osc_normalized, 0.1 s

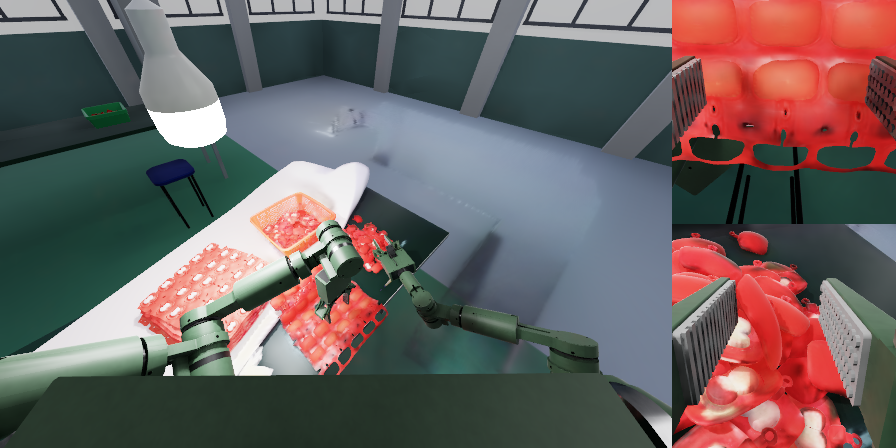R 729 -198 66, 93 16 -32, 25 -93 26, 41. L 421 -12 85, -6 -6 -100, 72 -69 0, 75. Base. Camera 108 0 781, 71 -1 -70, -1 -100 1

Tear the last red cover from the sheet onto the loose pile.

[-0.081, -0.004, 0.032, 0.000, 0.000, 0.000, 0.00, 0.000, 0.000, 0.000, 0.000, 0.000, 0.000, -0.79, 0.000, 0.000, 0.000]
